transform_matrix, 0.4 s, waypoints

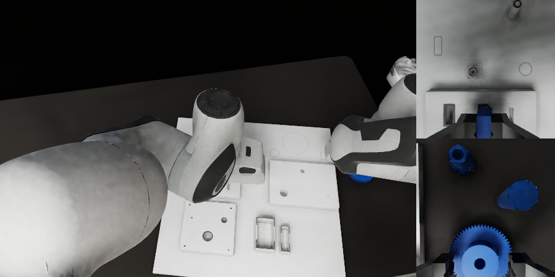R 463 -412 26, 0 0 -100, -27 -96 0, 49. L 483 -71 36, 0 0 -100, -27 -96 0, 11. Camera 143 7 765, 53 -9 -85, -18 -98 0
right matrix: 0.964 -0.267 0.005 0.463 -0.267 -0.964 -0.002 -0.412 0.005 0.001 -1.000 0.026; gripper: 0.049
left matrix: 0.963 -0.270 -0.001 0.483 -0.270 -0.963 0.000 -0.071 -0.001 0.000 -1.000 0.036; gripper: 0.011

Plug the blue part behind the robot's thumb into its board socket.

right matrix: 0.964 -0.267 0.003 0.464 -0.267 -0.964 0.000 -0.412 0.003 -0.001 -1.000 0.027; gripper: 0.048
left matrix: 0.961 -0.275 0.000 0.483 -0.275 -0.961 0.001 -0.071 0.000 -0.001 -1.000 0.029; gripper: 0.000
